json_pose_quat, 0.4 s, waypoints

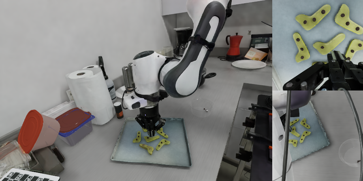R 521 244 48, 0 1 -100, -97 -25 0, 7. Camera 251 594 488, 60 -66 -45, -77 -62 -13
{"arm": {"position": [0.521, 0.244, 0.048], "rotation": [0.004, -0.789, 0.614, 0.002], "gripper": 0.007}}

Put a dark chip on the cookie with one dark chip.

{"arm": {"position": [0.526, 0.244, 0.029], "rotation": [0.000, -0.797, 0.603, 0.003], "gripper": 0.000}}
